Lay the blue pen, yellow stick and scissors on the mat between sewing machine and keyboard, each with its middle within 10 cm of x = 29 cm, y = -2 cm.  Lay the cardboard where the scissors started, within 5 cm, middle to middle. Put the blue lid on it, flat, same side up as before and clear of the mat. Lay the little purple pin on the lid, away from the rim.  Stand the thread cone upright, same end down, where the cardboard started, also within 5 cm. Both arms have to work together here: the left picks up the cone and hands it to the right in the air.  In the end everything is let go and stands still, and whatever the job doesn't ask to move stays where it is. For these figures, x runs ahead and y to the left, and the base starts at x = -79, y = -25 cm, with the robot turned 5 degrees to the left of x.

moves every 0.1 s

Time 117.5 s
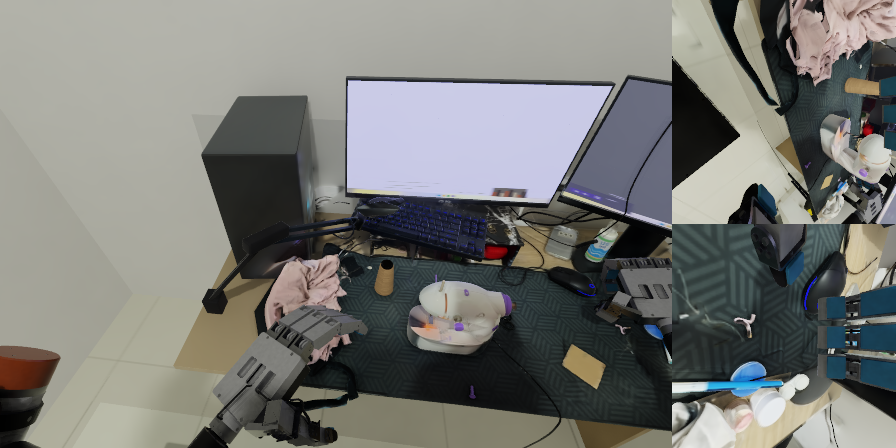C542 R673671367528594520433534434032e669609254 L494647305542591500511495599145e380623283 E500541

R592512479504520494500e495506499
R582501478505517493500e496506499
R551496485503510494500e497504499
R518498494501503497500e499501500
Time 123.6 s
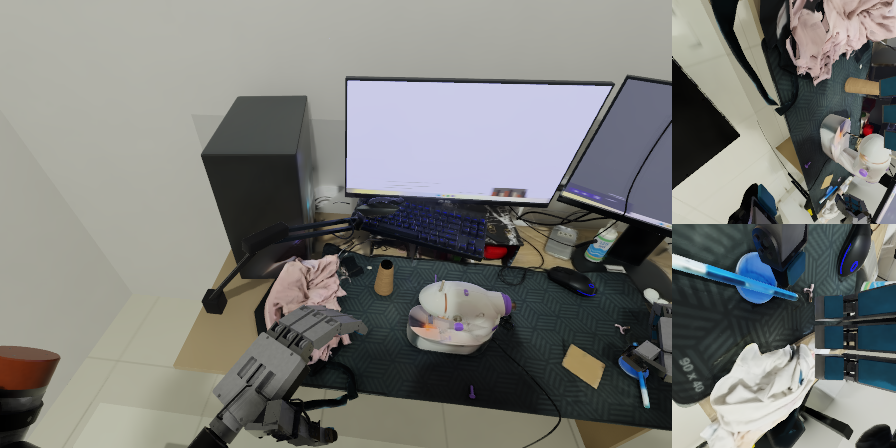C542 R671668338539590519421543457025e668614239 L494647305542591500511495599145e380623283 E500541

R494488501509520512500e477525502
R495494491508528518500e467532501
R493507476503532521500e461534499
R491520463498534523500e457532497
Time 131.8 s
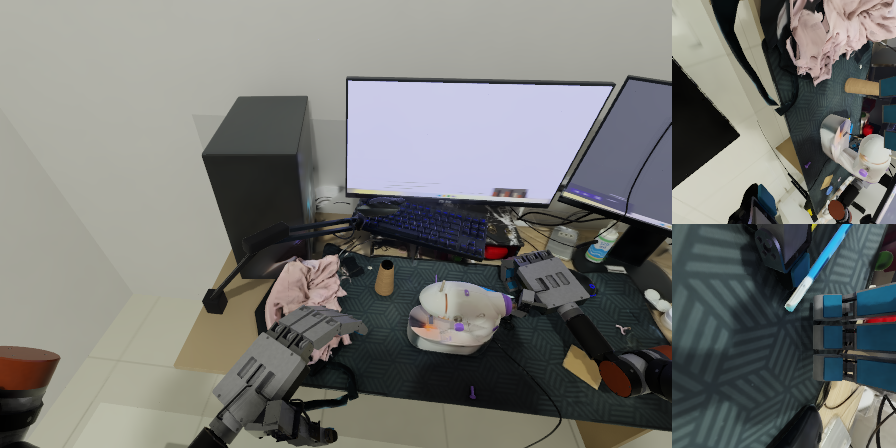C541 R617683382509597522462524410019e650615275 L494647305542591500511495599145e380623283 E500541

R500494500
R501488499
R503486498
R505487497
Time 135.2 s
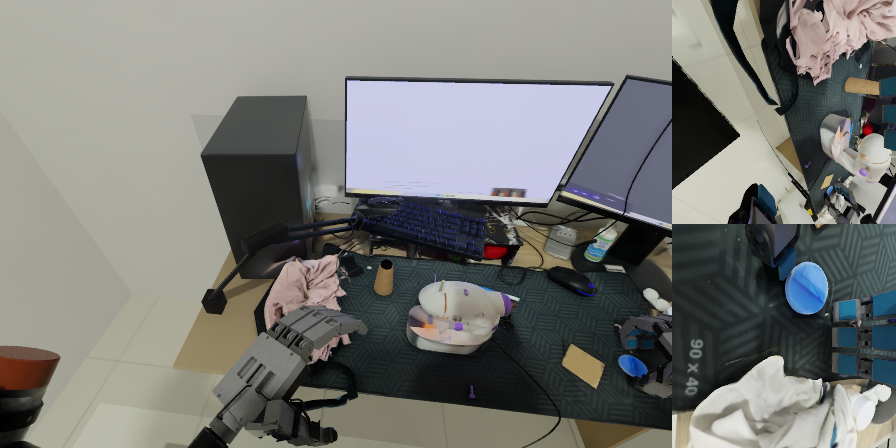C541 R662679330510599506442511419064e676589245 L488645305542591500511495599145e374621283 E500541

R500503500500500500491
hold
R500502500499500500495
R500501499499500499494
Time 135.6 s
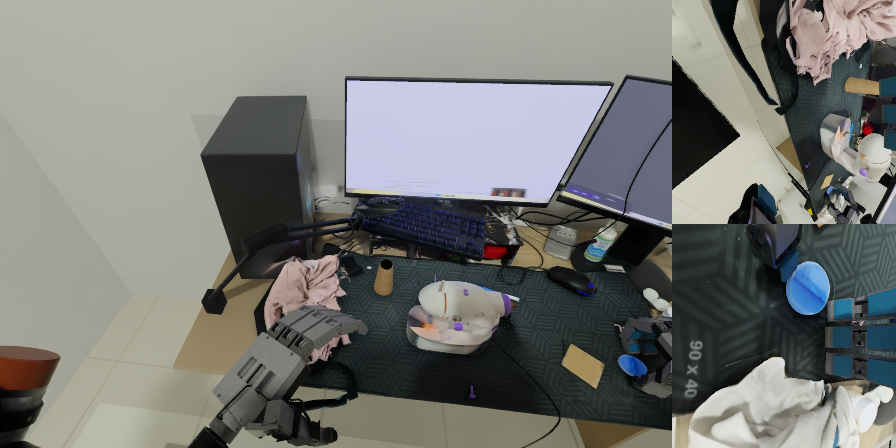C541 R662680331510599505442510419048e675589245 L488645305542591500511495599145e374621283 E500541

R500500499500500500493
R500500500500500500495
R501501500
hold
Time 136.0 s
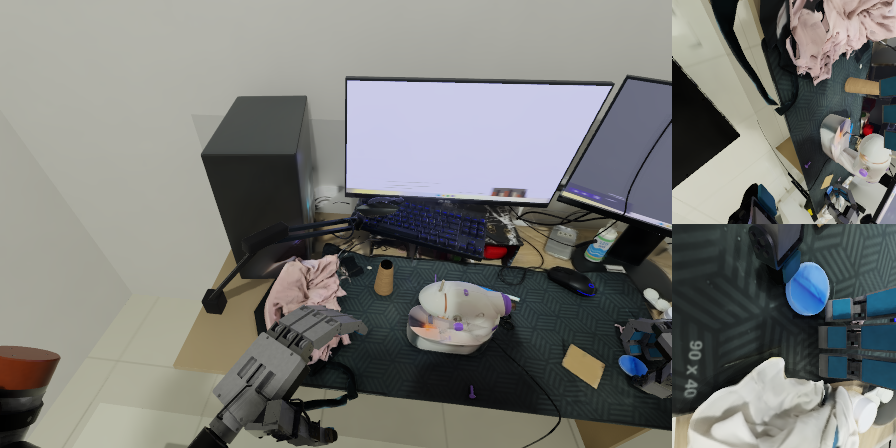C542 R668682331510599505442510419040e682591245 L494647305542591500511495599145e380623283 E500541

hold
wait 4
R499495499
R499489499
R496488502
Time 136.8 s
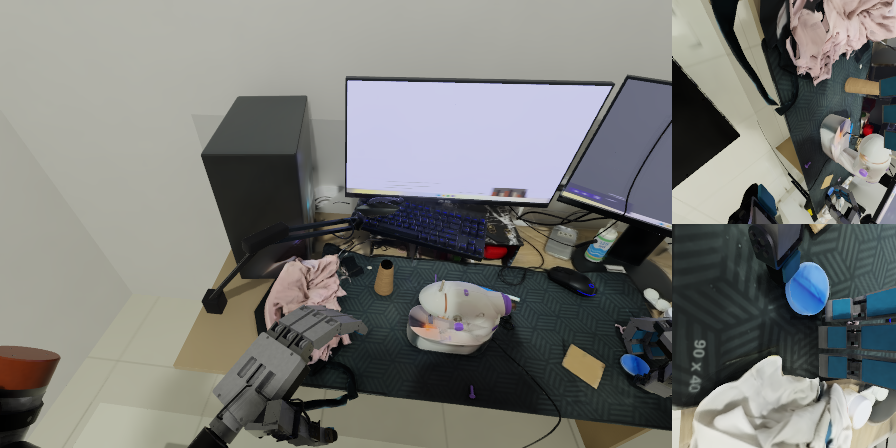C542 R668680330511599505442510419040e682590244 L494647305542591500511495599145e380623283 E500541

R492490503
R491490503
R491490503
R493492502
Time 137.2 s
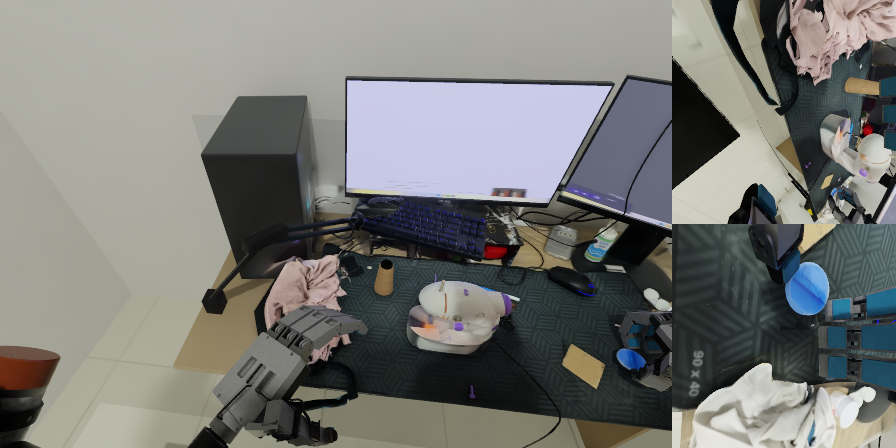C542 R664675332511599505442510419040e683588243 L494647305542591500511495599145e380623283 E500541

R497496501
hold
hold
hold
R494500502e499503501
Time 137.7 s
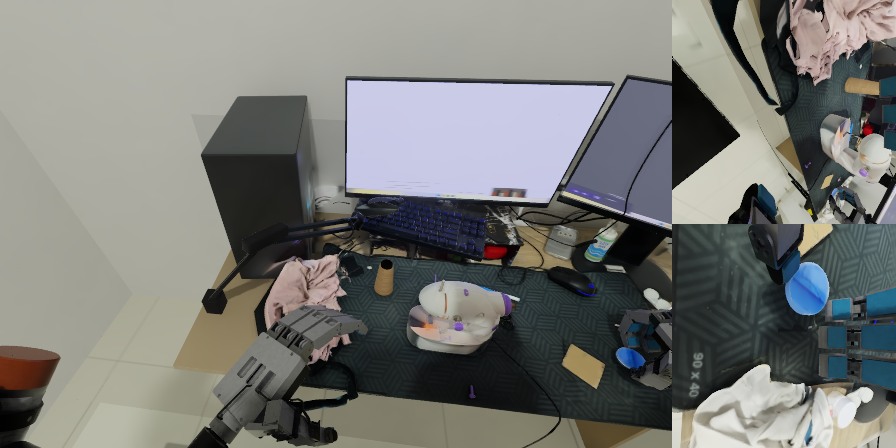C542 R663675332511599505442511419040e683588243 L494647305542591500511495599145e380623283 E500541

R478501504501500500500e496511503
R461503504502501500500e492520503
R454505501501503501500e488527500
R456506495499505502500e487528496
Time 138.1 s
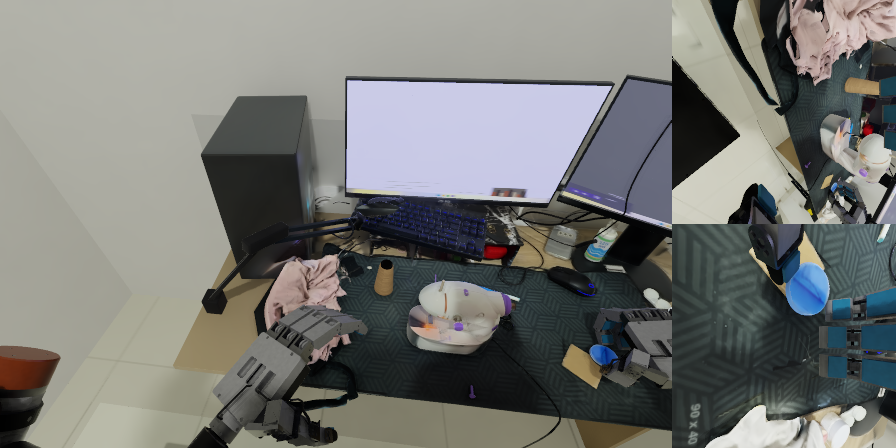C542 R648676334512599507439513422040e679596243 L494647305542591500511495599145e380623283 E500541

R467505493498505502500e488524493
R480505493498504502500e492516494
R493502497e497506498
R498501499
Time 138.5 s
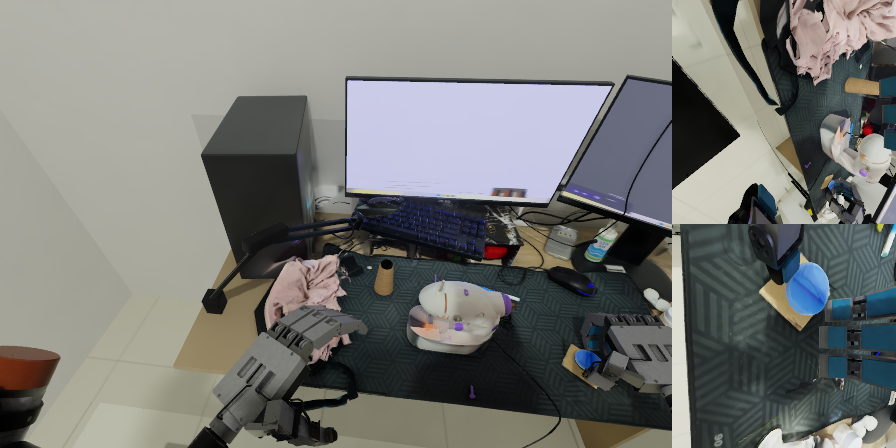C542 R641677332511599504435510424040e676602242 L494647305542591500511495599145e380623283 E500541

hold
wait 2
R500504500
R500508500500499501500
R499508500
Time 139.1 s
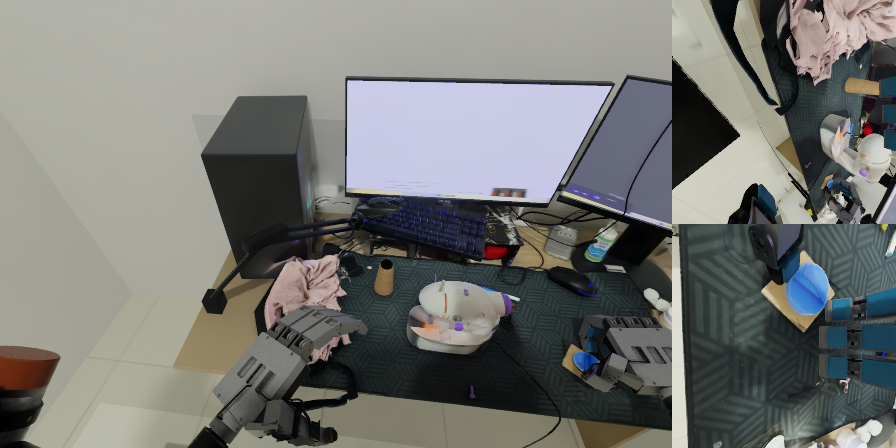C542 R640679332510599504436510424040e676603242 L494647305542591500511495599145e380623283 E500541

R500508501
R500505501
R500501500501500500527
R500500500501500500527
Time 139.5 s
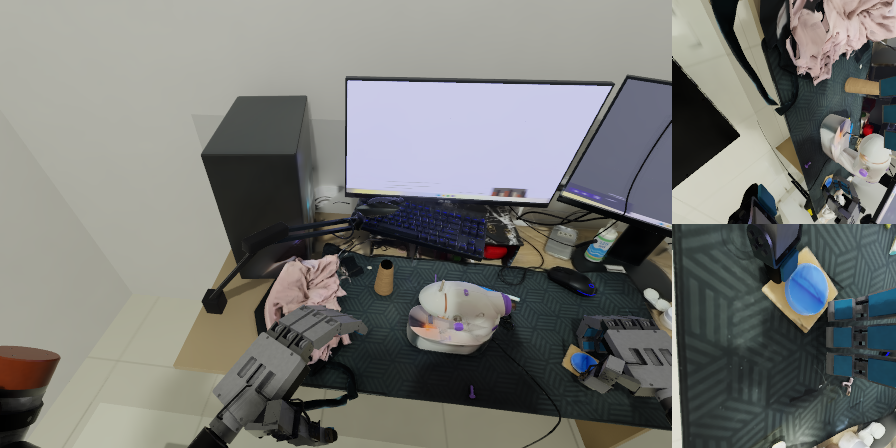C542 R641681332510599505436510424057e675604242 L494647305542591500511495599145e380623283 E500541

R500500500500500500511
hold
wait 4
R500494500
R499488500
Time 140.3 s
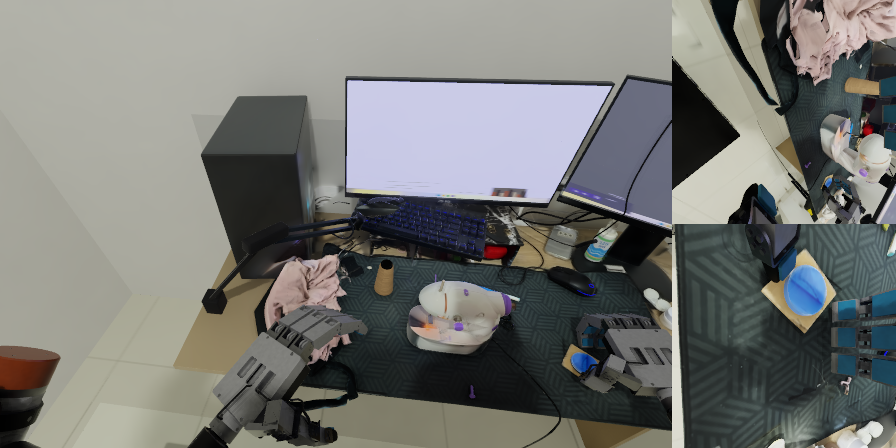C542 R640679332510599505436510424062e676603242 L494647305542591500511495599145e380623283 E500541

R498487499500500500460
R497487498500500500460
R497487498500500500509
R497490498
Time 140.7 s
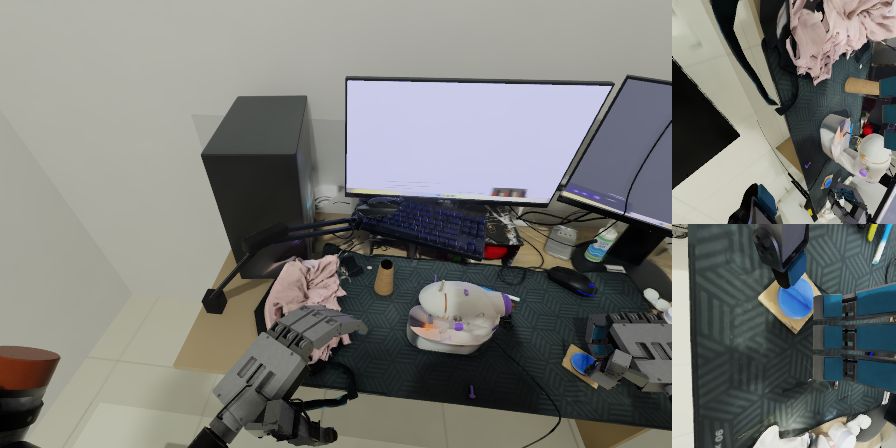C542 R639673331510599505436511424021e677601241 L494647305542591500511495599145e380623283 E500541

R499496499
hold
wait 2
R497500501e499502501
R490500504502500500500e495509503
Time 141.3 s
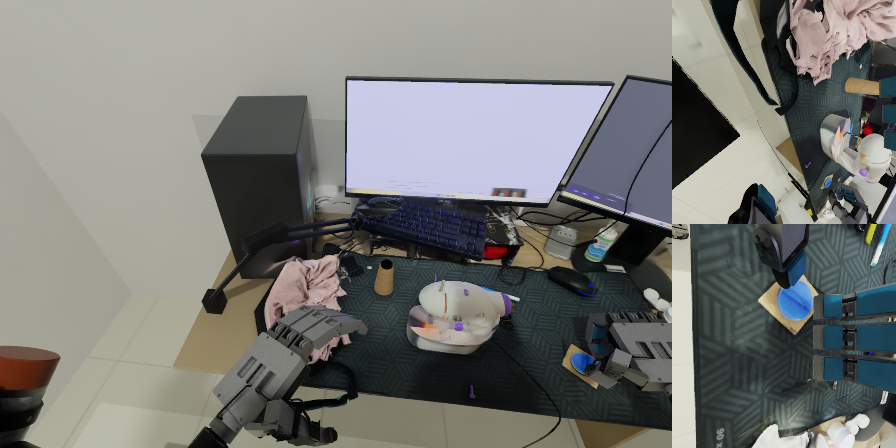C542 R638673332511599506436511424021e676602241 L494647305542591500511495599145e380623283 E500541

R481500508504501500500e488518505
R472500510505502500500e482526507
R465500511506503501500e475532508
R460499511506504502500e469536508
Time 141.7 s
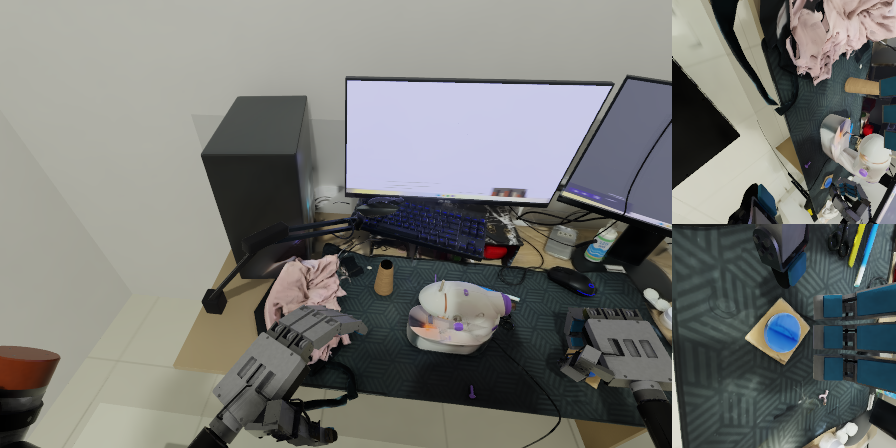C542 R626672336511598514433518428021e667613244 L494647305542591500511495599145e380623283 E500541

R456498508506506502500e461538506
R456497504505509503500e454538505
R455498500503510504500e449536503
R456498495502512503500e445533500
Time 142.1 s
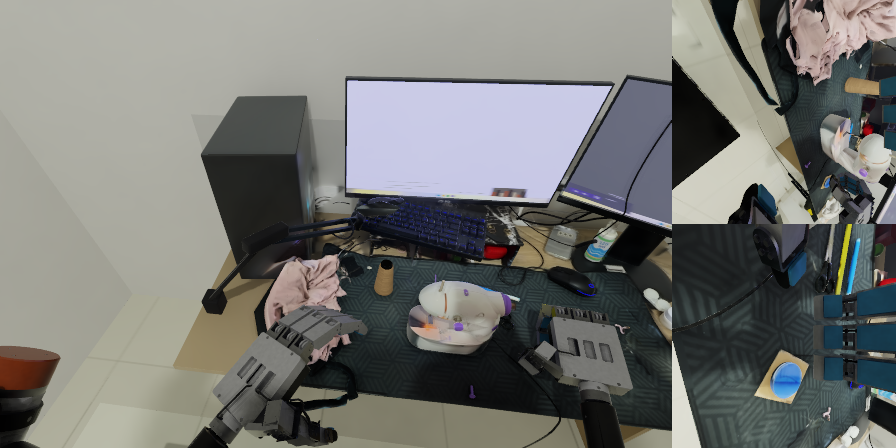C542 R608671338512598519422521440021e648629246 L494647305542591500511495599145e380623283 E500541

R459498490500513504500e442528497
R462498485497513504500e444521494
R465499481495513504500e445516493
R469500480495511504500e450510492
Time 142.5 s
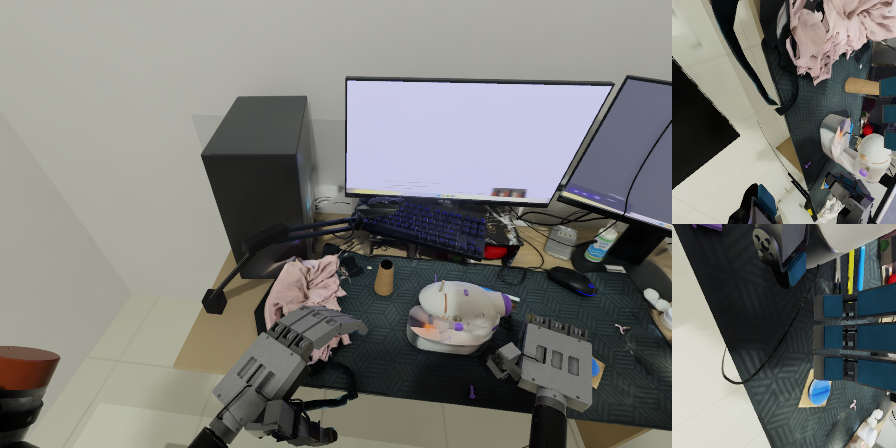C542 R593671331511599512411515457022e624638244 L494647305542591500511495599145e380623283 E500541

R472499480494510503500e456506492
R478499481494508502500e463503493
R483499485496506502500e474501494
R490500491497503502500e485500497
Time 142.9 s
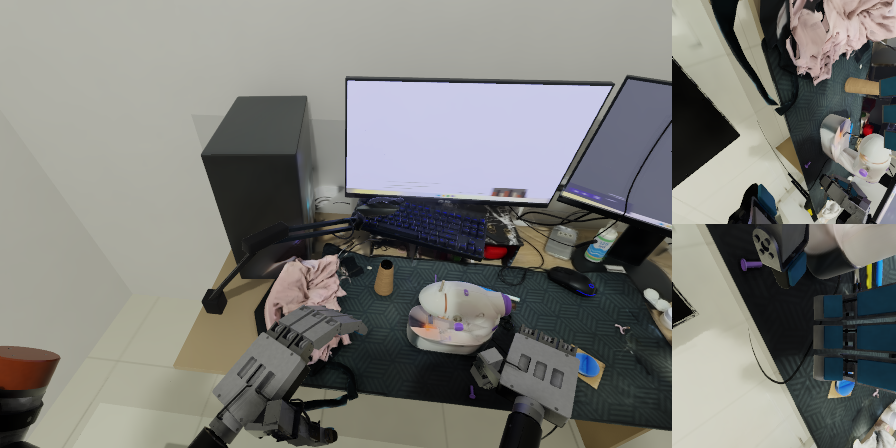C542 R585670324509600503406509466022e610639241 L494647305542591500511495599145e380623283 E500541

R496500497e496500499
hold
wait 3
R497503500500501500500e495499502
R488510499499503501500e483498505
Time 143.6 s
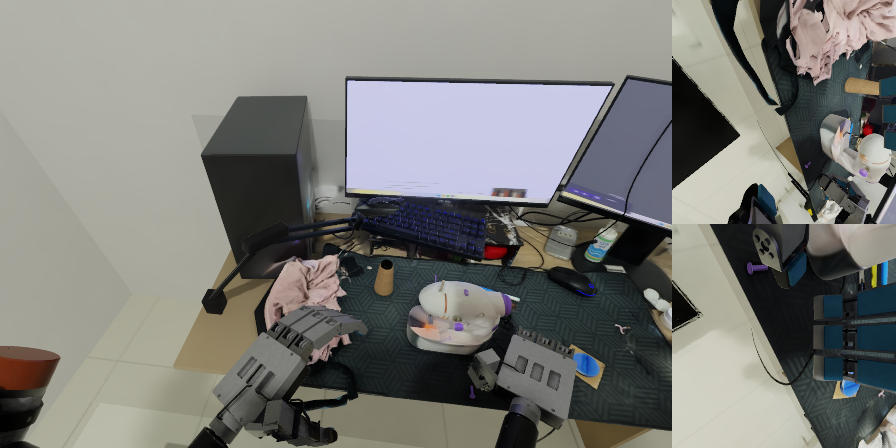C542 R583672323508600502406508467022e606639242 L494647305542591500511495599145e380623283 E500541

R478515497499505501500e470496507
R473515496500506500500e462493508
R474510497500506500500e462491508
R480504498501506500500e468491506
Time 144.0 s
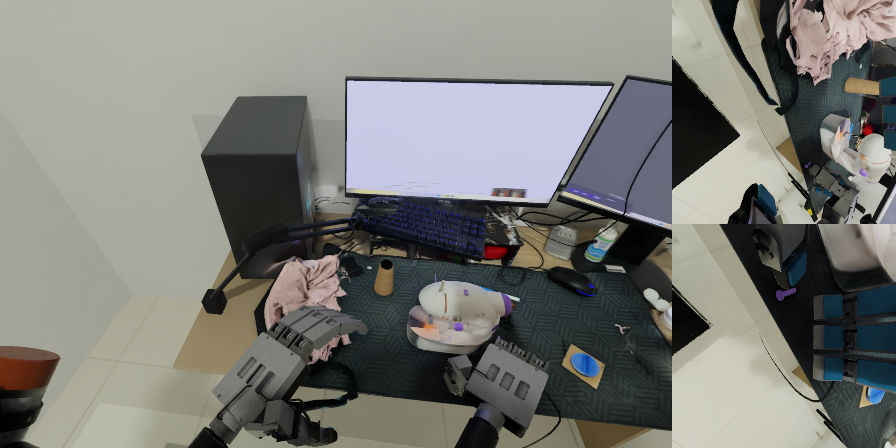C541 R573678322507600501403507477021e593636245 L494647305542591500511495599145e380623283 E500541

R487500498502504500500e479493504
R495499499e493497502
hold
hold
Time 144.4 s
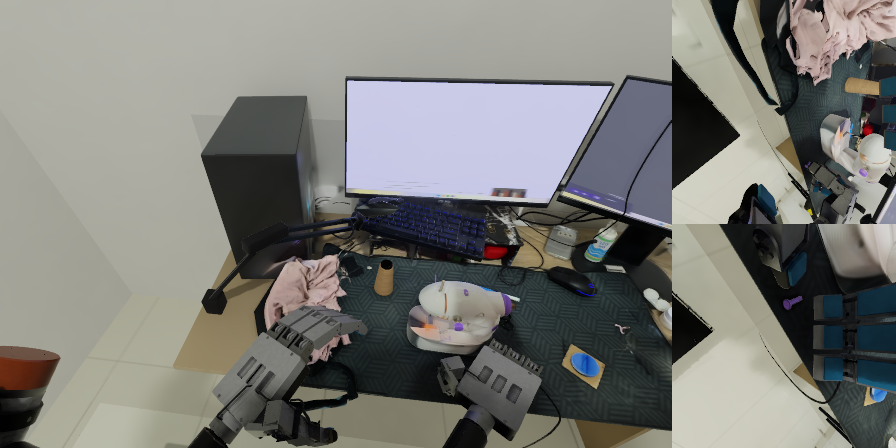C541 R571677321507600502403508479021e588635246 L494647305542591500511495599145e380623283 E500541

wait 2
R503504498498500507508
R507509495496499513508
R507507495497500509505
R503505498499500503500
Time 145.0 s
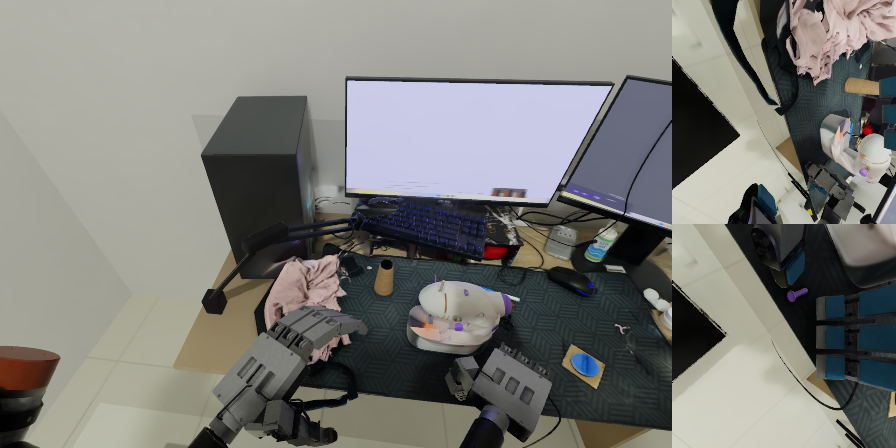C542 R573680320495600498403494478028e595637244 L494647305542591500511495599145e380623283 E500541

R500505500e505500507
R501505499e504499509
R500504501
R500504501500500500493
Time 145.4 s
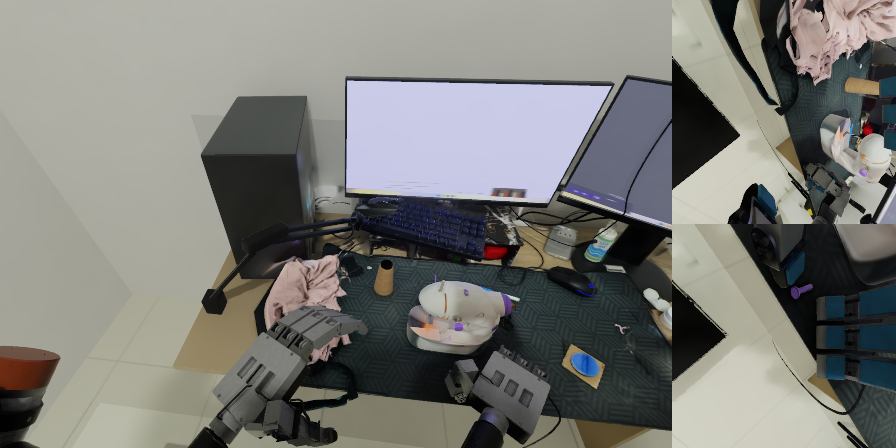C542 R573682320494600498403494478029e596637245 L494647305542591500511495599145e380623283 E500541

R501504500500500500493
R502505500500500500491
R502505500500500500493
R502505500500500500493e503499508
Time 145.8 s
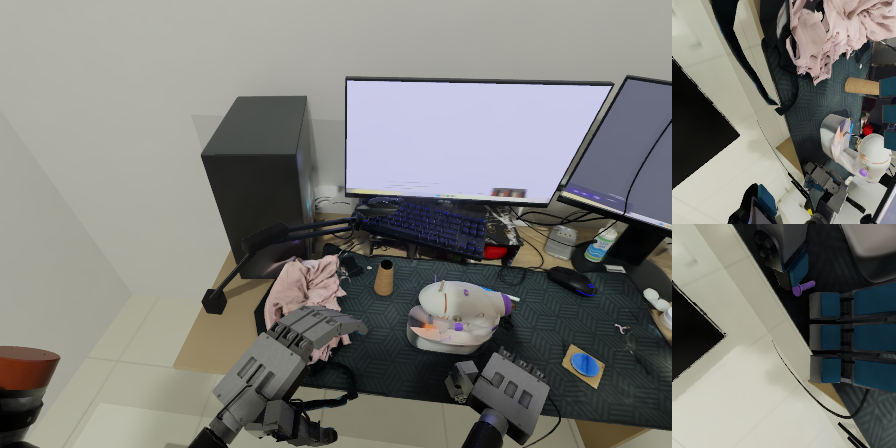C542 R573684320494600499403494478012e597637245 L494647305542591500511495599145e380623283 E500541

R502504500500500500495e504499509
R507501502500495499500
R512503501499491499500
R511501501500494500500
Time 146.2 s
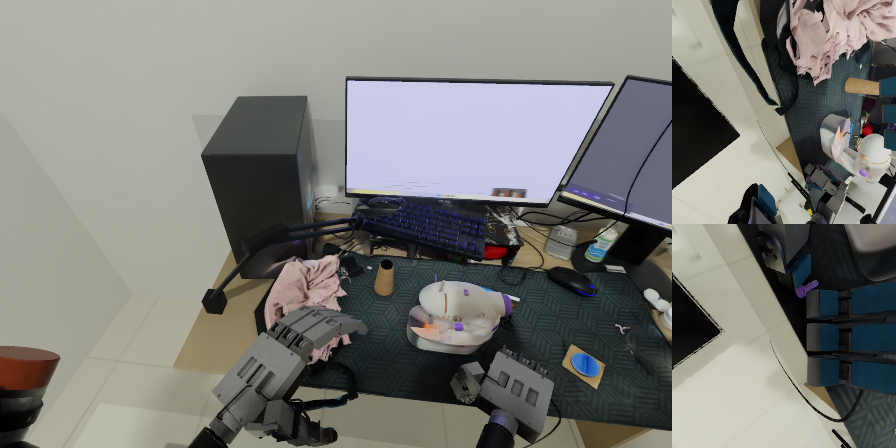C542 R576685321494600498405494471008e605638246 L494647305542591500511495599145e380623283 E500541

R510500501500492500500e529501503
R511500501500488500500e537500502
R511500502500489500500
R510501501500491499500
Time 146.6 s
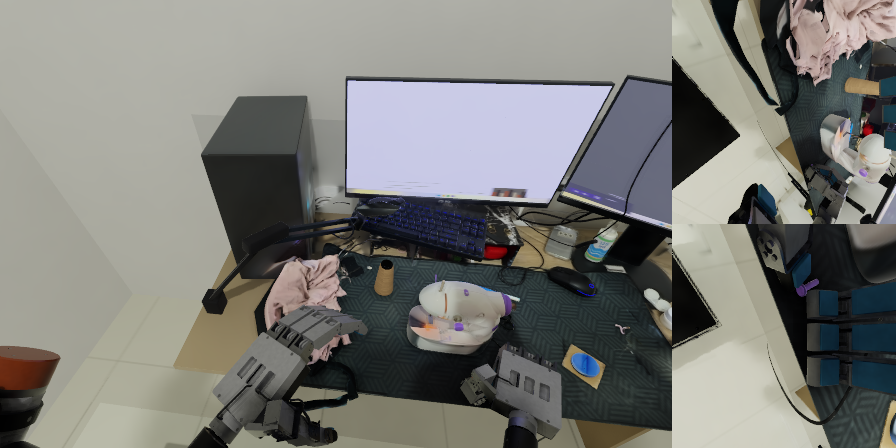C542 R580685321494600497410493458008e617638246 L494647305542591500511495599145e380623283 E500541

R510500501500491499500
R509500501500490500500
R508500501500491500500
R506500500500495499500
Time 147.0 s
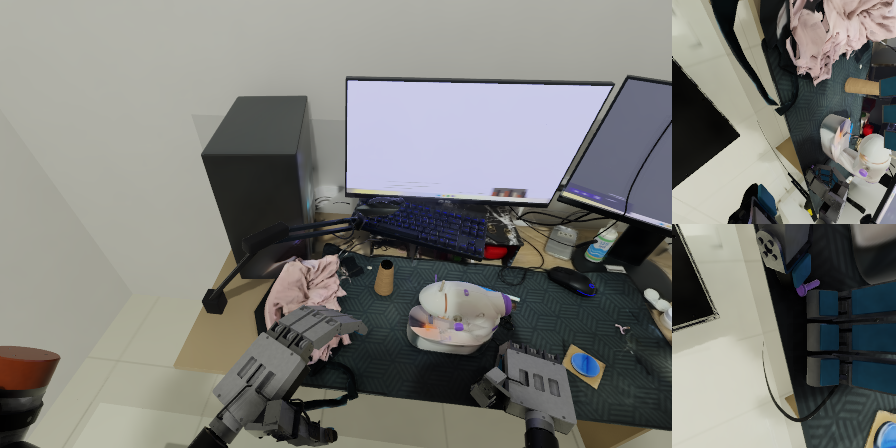C542 R583685322495600496417494444008e630636245 L494647305542591500511495599145e380623283 E500541

R505500500500495500500
R505500500500492500500
R506500500500493500500
R505500501500494500500
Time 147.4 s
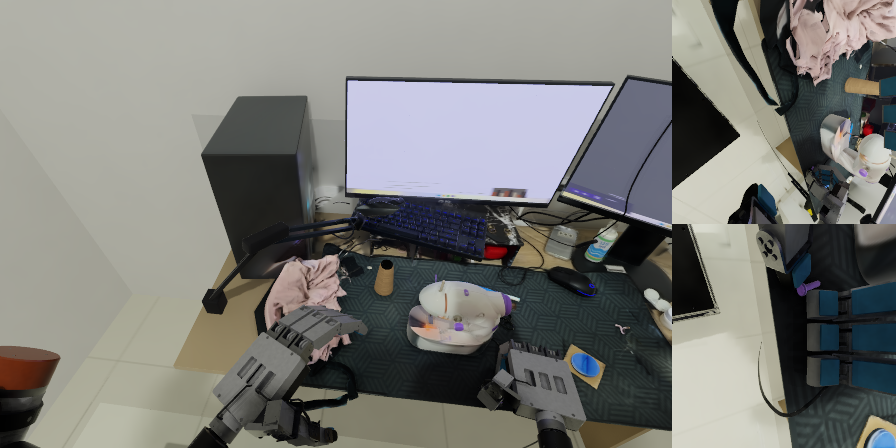C542 R585685322495600496423493436008e637634245 L494647305542591500511495599145e380623283 E500541

R505500501500494499500
R505500500500495500500
R504500500500495500500
R504500500500495499500
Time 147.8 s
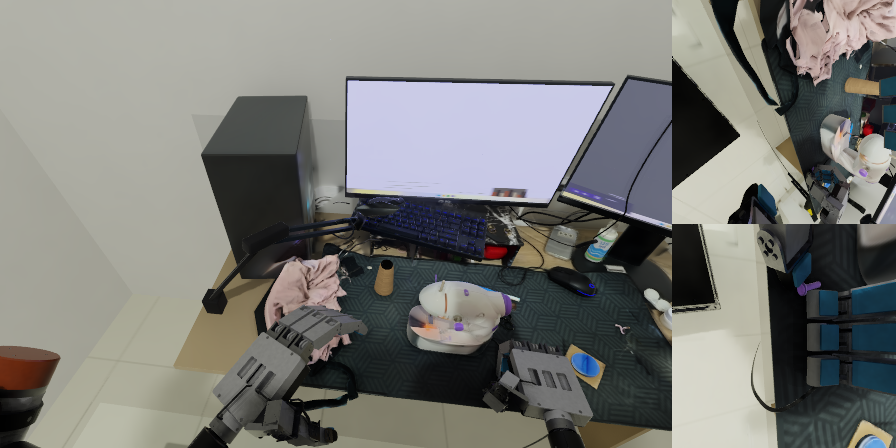C542 R587685322495600495429494430008e643632245 L494647305542591500511495599145e380623283 E500541

R503500501500496500500
R503500501500496500500
R504500500500496499500
R503500500500497500500
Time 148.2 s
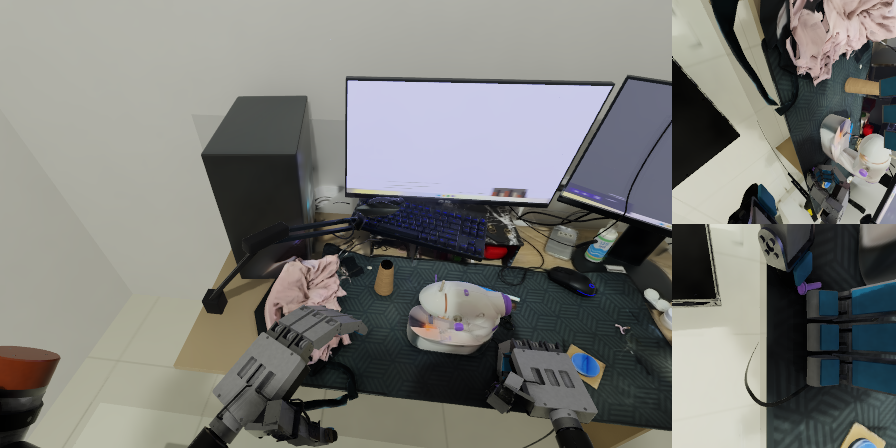C542 R588685322496600495433493426008e648629245 L494647305542591500511495599145e380623283 E500541

R503500500500497500500
R503500500500496499500
R503500500500496499500
R503500500500496500500
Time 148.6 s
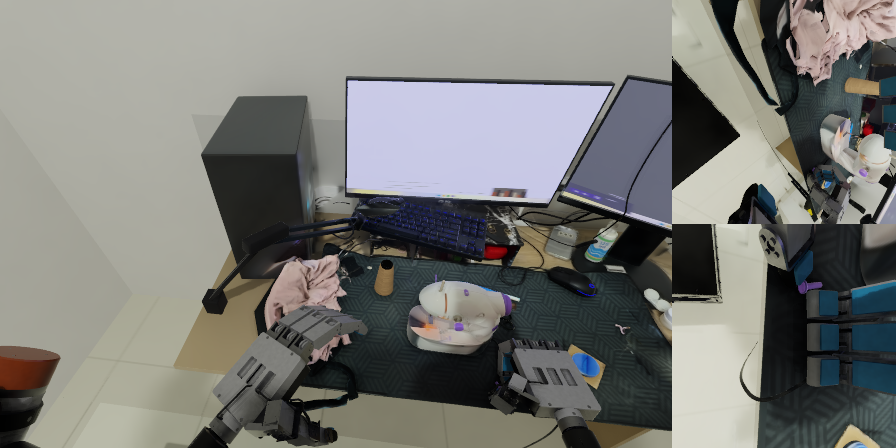C542 R588685322496600495438494422008e651627245 L494647305542591500511495599145e380623283 E500541

R503500500500496500500
R504500501500497500500
R504500501500497500500
R502500500
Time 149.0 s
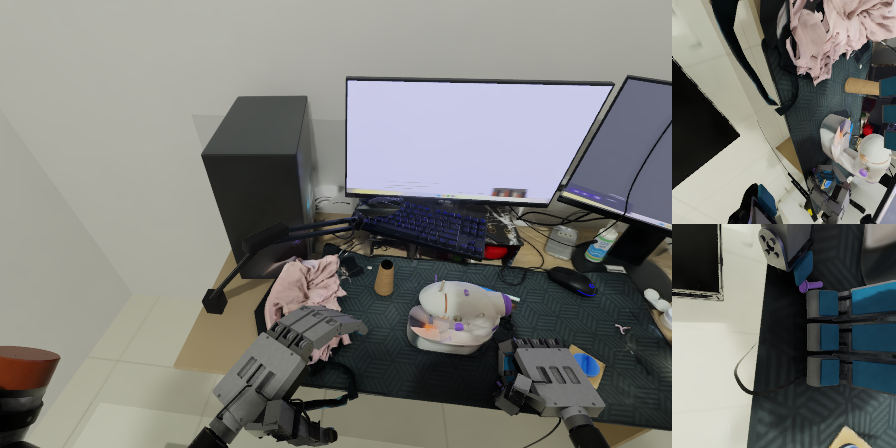C542 R589685322496600495442493419008e654625246 L494647305542591500511495599145e380623283 E500541

hold
hold
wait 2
R503500500500494500500
R506500500500488500500
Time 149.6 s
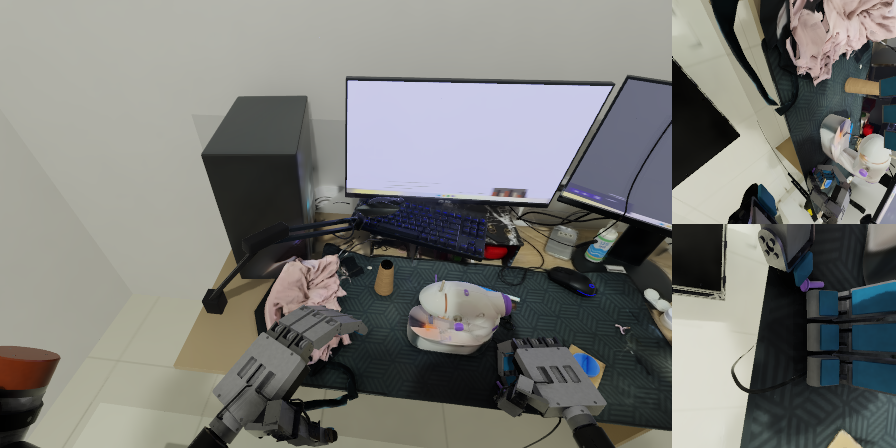C542 R590685322496600494448493415008e658622246 L494647305542591500511495599145e380623283 E500541

R510499501500488499500
R510499501500488499500
R509500501500487499500
R510500501500487499500
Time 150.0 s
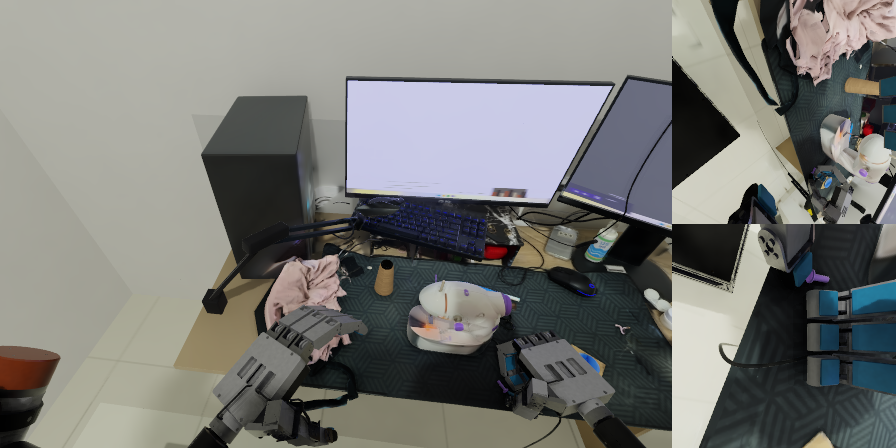C542 R593685322497600493466493406008e667613248 L494647305542591500511495599145e380623283 E500541

R510499501501488499500
R509500501501488499500
R509500501500487499500
R510499501500486499500
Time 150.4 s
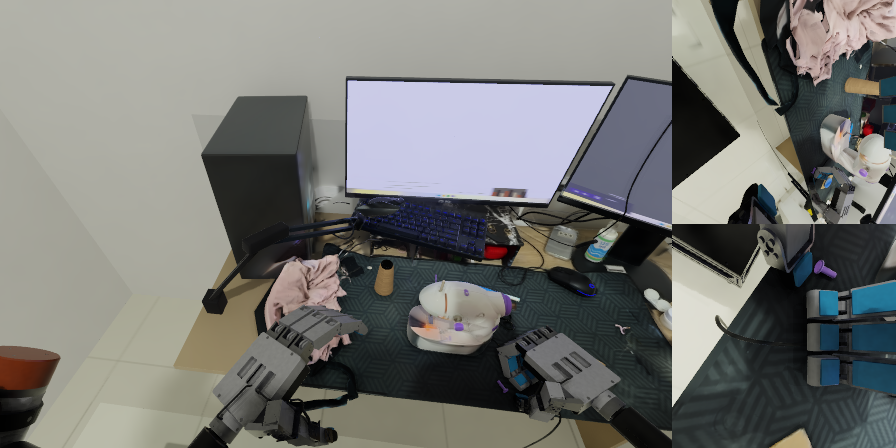C542 R596685321498600493486493401008e673605251 L494647305542591500511495599145e380623283 E500541

R509499501501486499500
R509500502501487499500
R509500501500487499500
R509499502501486499500
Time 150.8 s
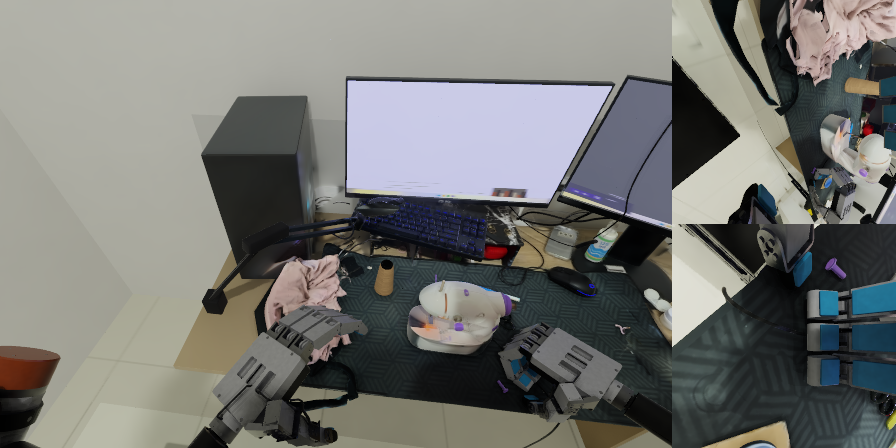C542 R599685321500600493508493401008e675598256 L494647305542591500511495599145e380623283 E500541

R509499502501486499500
R508499502501486499500
R508499502501486499500
R508499501501485499500
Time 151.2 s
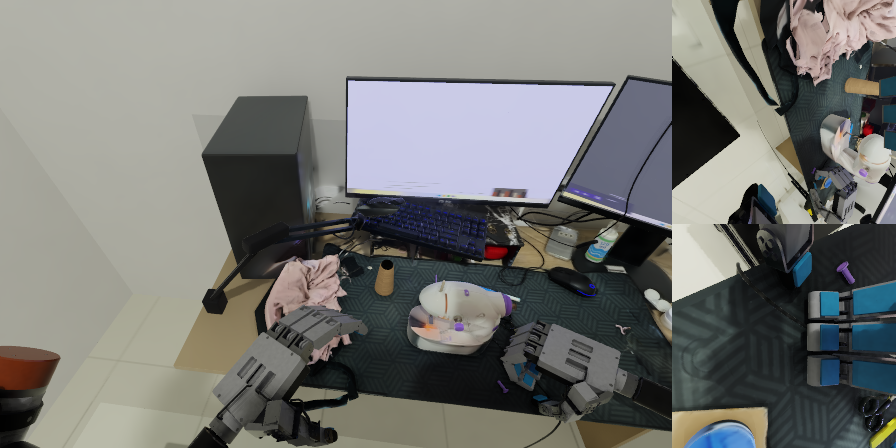C542 R602685320502600493530493405009e675594263 L494647305542591500511495599145e380623283 E500541

R508500501501485500500
R508500501501486500500
R504500501501492499511
R501500502500499499511
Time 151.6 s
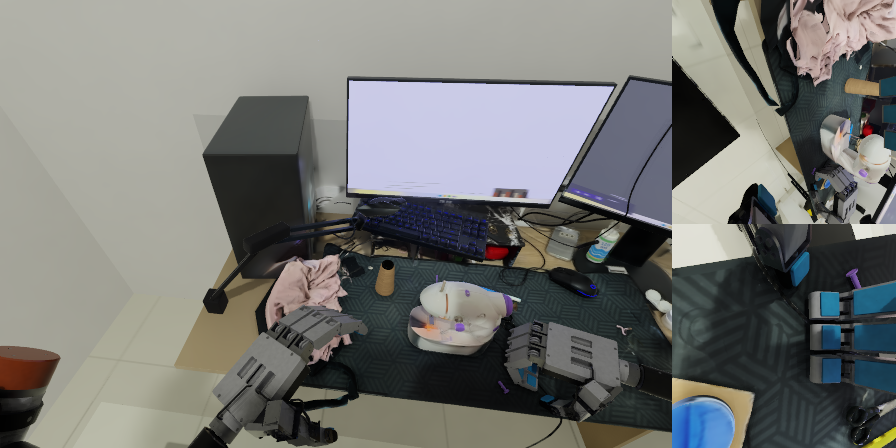C541 R604685320503600494545493411014e673593269 L494647305542591500511495599145e380623283 E500541

R500496500500500500518e503501492
R500493500500500500517e505500490
R500490498500500500509
R500488495
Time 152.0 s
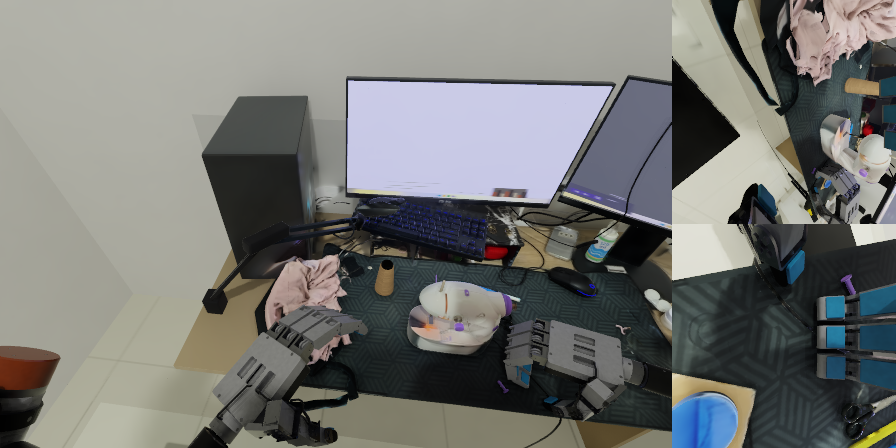C542 R605681319503600494545493411030e675592266 L494647305542591500511495599145e380623283 E500541

R500487494
R501487494
R501492497
R500497500
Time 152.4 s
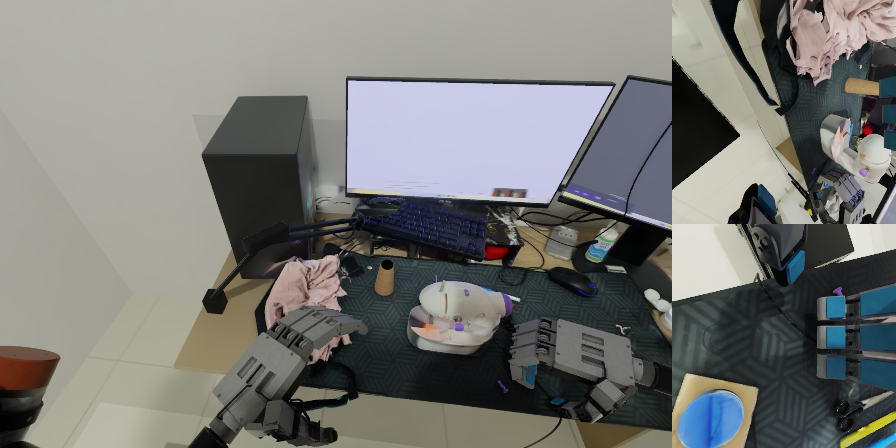C542 R605678317503600494545493411031e677589263 L494647305542591500511495599145e380623283 E500541

hold
hold
hold
R501499498
R502499496
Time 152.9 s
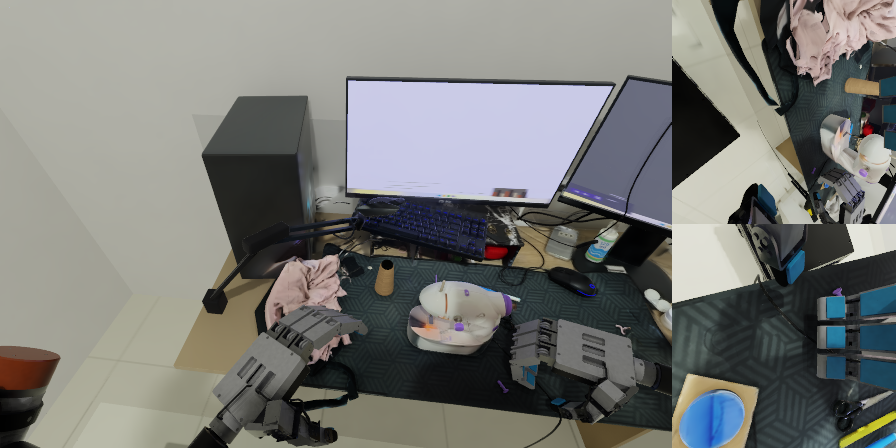C542 R605677317503600494545493411031e678589262 L494647305542591500511495599145e380623283 E500541

R503499496
R502499496
R502499496
R502499496
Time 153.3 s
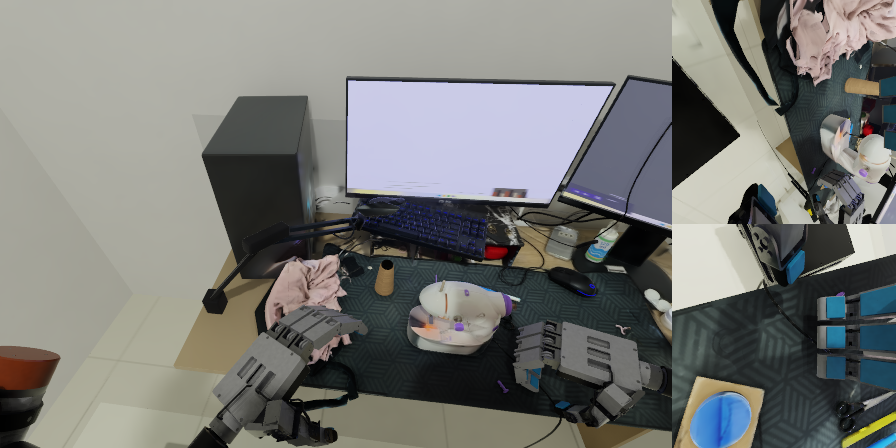C542 R606677315503600494545493411031e678588261 L494647305542591500511495599145e380623283 E500541

R501499497
R501499498
R502499498
R501499498
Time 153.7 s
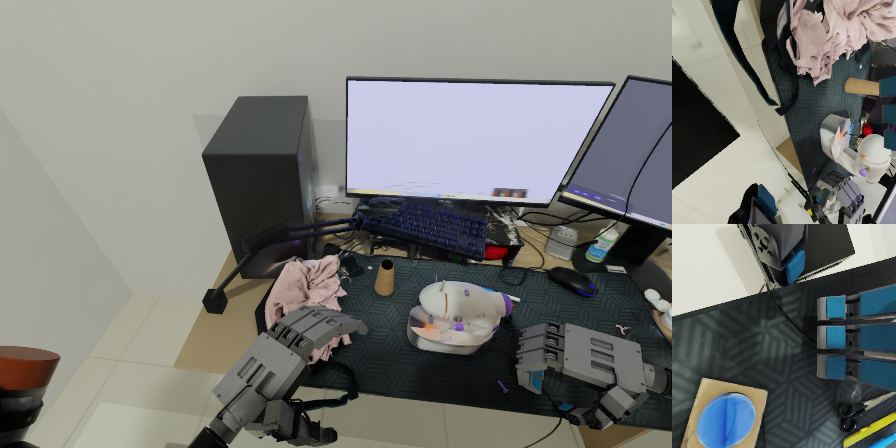C542 R606676314503600494545493411031e679588260 L494647305542591500511495599145e380623283 E500541

R501499498
R501500498
R501500498
R501499498
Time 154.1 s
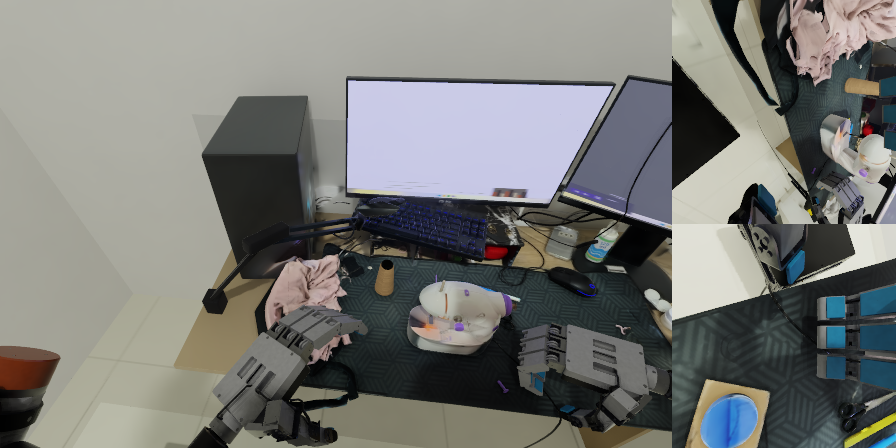C542 R607676313503600494545493411031e679588259 L494647305542591500511495599145e380623283 E500541

R501499498
R501499498
R501500498
R501500498
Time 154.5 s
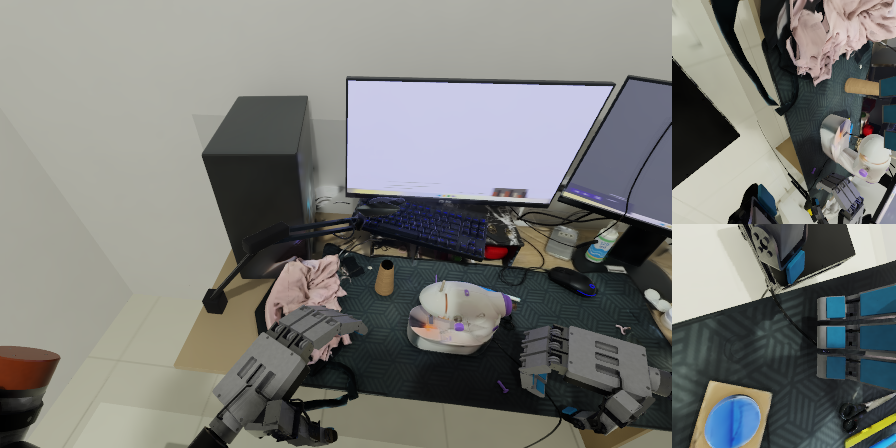C542 R607676312503600494545493411031e680587258 L494647305542591500511495599145e380623283 E500541

R501499498
hold
hold
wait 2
R497500504
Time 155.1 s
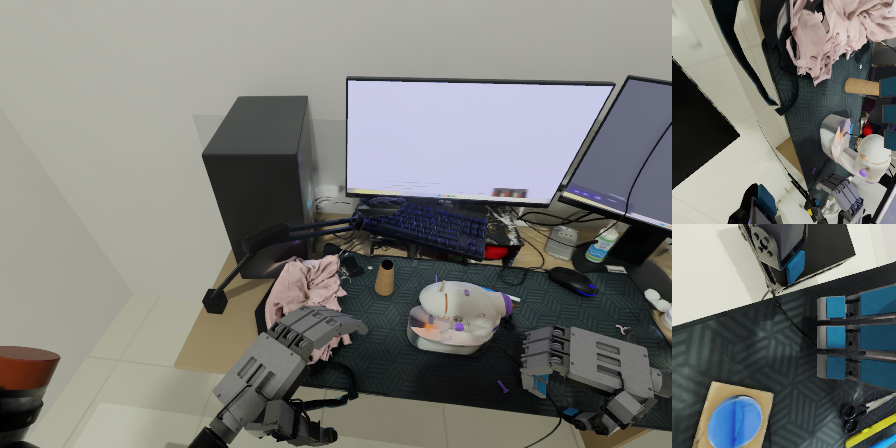C542 R608676312503600494545493411031e680587258 L494647305542591500511495599145e380623283 E500541

R494499508
R494498508
R495499508
R495499507
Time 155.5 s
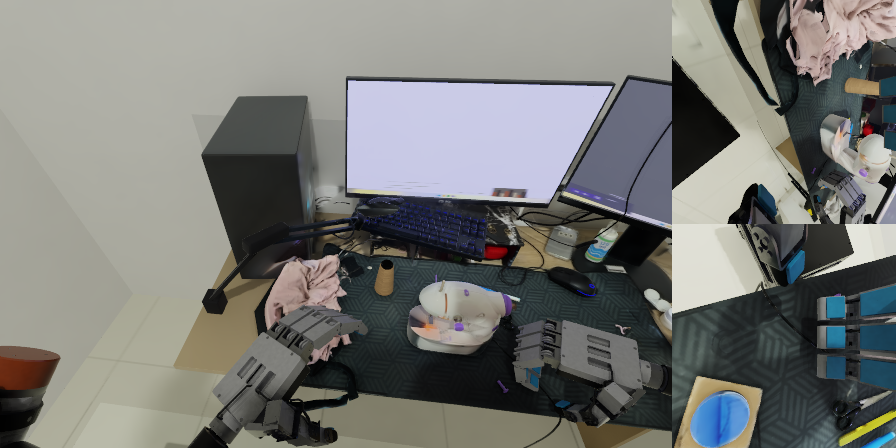C542 R605675315503600494545493411031e679588261 L494647305542591500511495599145e380623283 E500541

R495499506
R497499505
R497499504
R497499504
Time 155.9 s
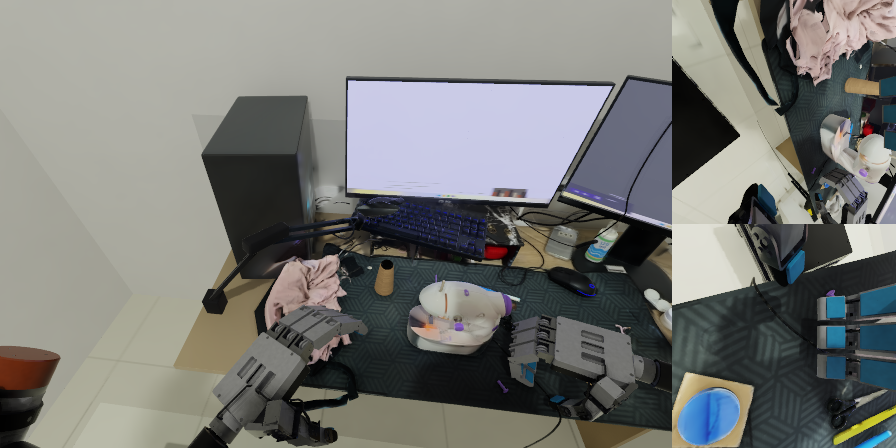C542 R603675317503600494545493411031e678588262 L494647305542591500511495599145e380623283 E500541

R497499504
R497500504
R497500504
R498499504
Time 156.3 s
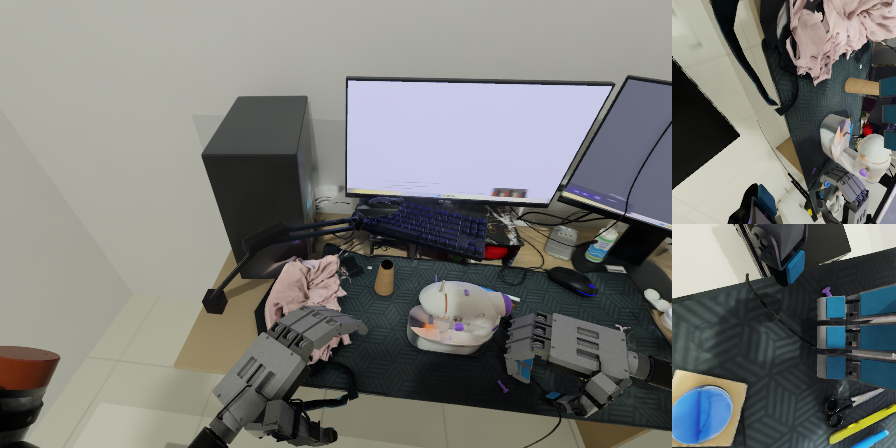C542 R602675319503600494545493411031e677588264 L494647305542591500511495599145e380623283 E500541

R498499503e499503498
R498500502e499504497
R498500502
R498499502
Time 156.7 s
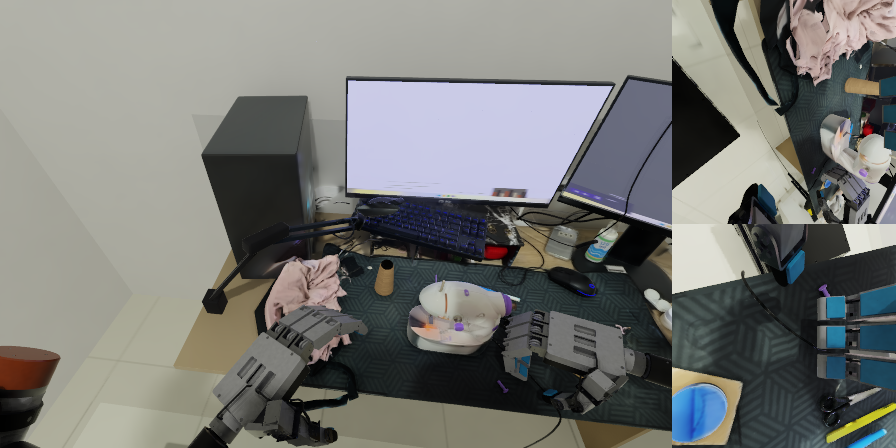C542 R601675320503600494545493411031e677589264 L494647305542591500511495599145e380623283 E500541

R499499502
R499500502
R499500502
R498500502
